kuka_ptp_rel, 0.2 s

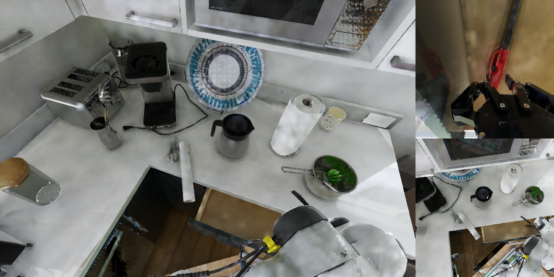R joints -72 37 -14 -118 5 164 34, 19 -624 -134, -11 -18 -98, 85 -53 0, 44. Camera 95 -42 815, 57 -13 -81, -21 -98 0

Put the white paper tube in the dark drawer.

PTP_REL {A1 0.95, A2 -2.46, A3 -0.77, A4 -1.52, A5 -0.48, A6 -1.04, A7 0.43}
GRIP(44.0)
